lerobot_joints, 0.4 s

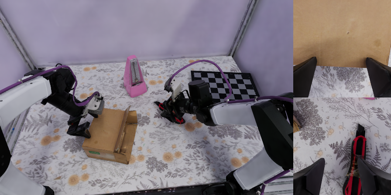R joints 17 89 36 19 -27 -18, 343 -124 68, 56 66 -49, 76 -65 0, 57. L joints -12 93 69 -66 39 89, 264 171 113, -12 -61 -78, -98 19 0, 83. Camera -125 -4 717, 64 -5 -77, -8 -100 -1
{"right_j1.pos": 17.4, "right_j2.pos": 89.2, "right_j3.pos": 35.7, "right_j4.pos": 18.9, "right_j5.pos": -27.3, "right_j6.pos": -17.6, "right_grip.pos": 68, "left_j1.pos": -12.4, "left_j2.pos": 92.8, "left_j3.pos": 69.4, "left_j4.pos": -66.1, "left_j5.pos": 38.8, "left_j6.pos": 88.7, "left_grip.pos": 99}

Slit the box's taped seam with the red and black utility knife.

{"right_j1.pos": 23.1, "right_j2.pos": 98.4, "right_j3.pos": 36.0, "right_j4.pos": 29.9, "right_j5.pos": -42.2, "right_j6.pos": -23.0, "right_grip.pos": 68, "left_j1.pos": -12.5, "left_j2.pos": 94.3, "left_j3.pos": 69.6, "left_j4.pos": -65.7, "left_j5.pos": 35.3, "left_j6.pos": 90.5, "left_grip.pos": 100}
